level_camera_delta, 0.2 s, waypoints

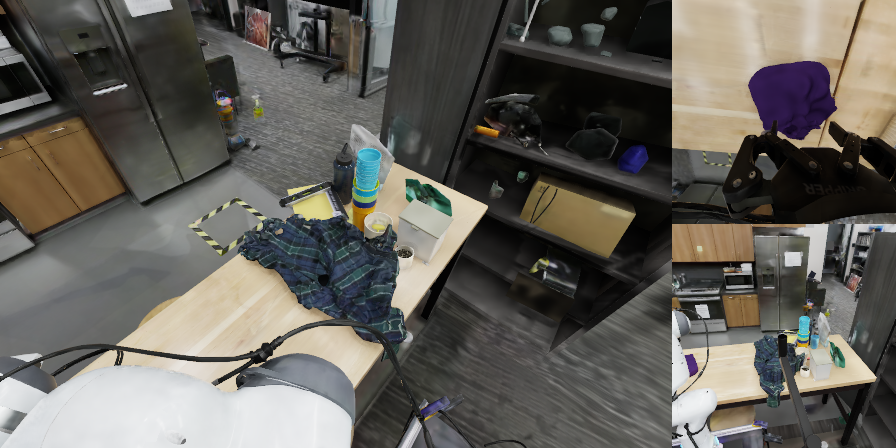R -498 711 104, 1 100 -2, -57 -1 -82, 88. Camera 904, 1 73 68, 100 -1 0

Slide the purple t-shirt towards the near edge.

R481502498502500501500
